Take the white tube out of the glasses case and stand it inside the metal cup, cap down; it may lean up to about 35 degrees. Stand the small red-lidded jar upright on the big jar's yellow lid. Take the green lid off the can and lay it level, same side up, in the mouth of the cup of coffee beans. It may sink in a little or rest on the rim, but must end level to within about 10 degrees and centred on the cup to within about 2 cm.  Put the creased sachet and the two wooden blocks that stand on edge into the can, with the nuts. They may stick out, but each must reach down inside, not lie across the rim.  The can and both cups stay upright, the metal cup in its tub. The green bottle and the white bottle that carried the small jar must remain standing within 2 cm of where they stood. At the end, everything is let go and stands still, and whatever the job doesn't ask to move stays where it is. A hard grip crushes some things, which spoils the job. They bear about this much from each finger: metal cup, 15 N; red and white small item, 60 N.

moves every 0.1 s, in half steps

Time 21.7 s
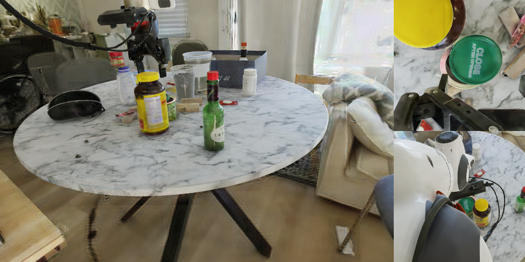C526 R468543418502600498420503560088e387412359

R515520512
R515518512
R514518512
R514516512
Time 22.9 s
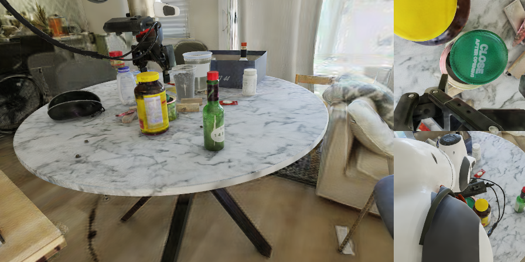C526 R470547419501600499419501559088e390415361

R503502503
hold
hold
hold
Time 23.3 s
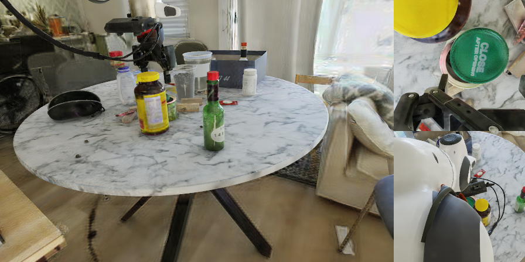C526 R470547419501600499419501559088e391415362

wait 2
R501520502
R501538502
R503546505
R501548502
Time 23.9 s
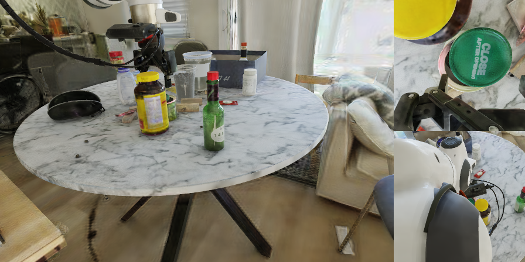C526 R470552420501600500419501559088e392416363

R501542502
R502534500
R502522500
R502518500
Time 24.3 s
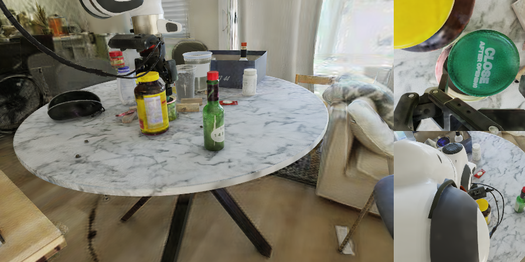C526 R470557420501600499419501559088e395419365

R501516502
R501512502
R499508498
R494506492
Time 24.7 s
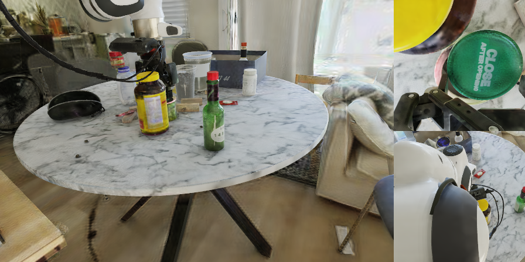C526 R470559420501600499419501559088e395419366

R491504487
R491502487
R490502489
R490500491
